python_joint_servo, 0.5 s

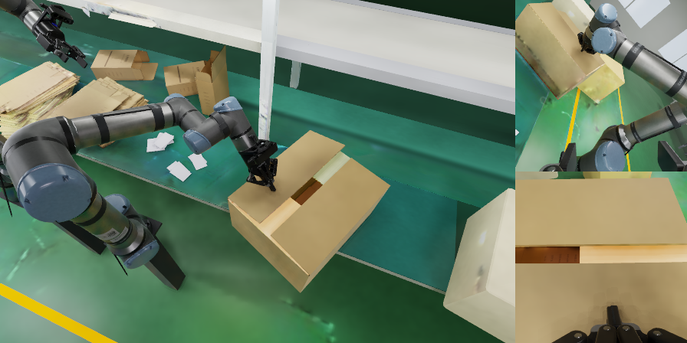R joints -118 -85 -115 -66 50 83, 255 -760 263, -25 -60 -76, -92 39 0, 0. L joints -80 -85 -85 -157 35 100, 329 -19 497, -33 -89 -32, -67 -1 74, 75. Camera -237 -911 1115, 52 22 -83, 38 -92 0
right.servo_j([-2.056, -1.488, -2.003, -1.146, 0.873, 1.451])
right.gripper.move(0.000)
left.servo_j([-1.392, -1.476, -1.481, -2.740, 0.618, 1.742])
left.gripper.move(0.075)

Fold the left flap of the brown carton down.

right.servo_j([-2.085, -1.509, -2.004, -1.108, 0.892, 1.415])
